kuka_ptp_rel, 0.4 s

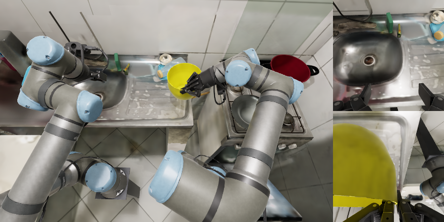R joints 62 -108 106 -61 -49 52, 368 -98 1008, -1 72 -69, -100 0 1, 7. L joints 71 -125 112 -100 -82 -17, 374 303 1053, 44 -1 -90, -1 -100 1, 88. Camera -100 -21 1642, 49 0 -87, 3 -100 2

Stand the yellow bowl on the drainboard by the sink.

R: PTP_REL {A1 16.60, A2 9.92, A3 -4.13, A4 -13.65, A5 6.02, A6 12.39}
R: GRIP(0.0)
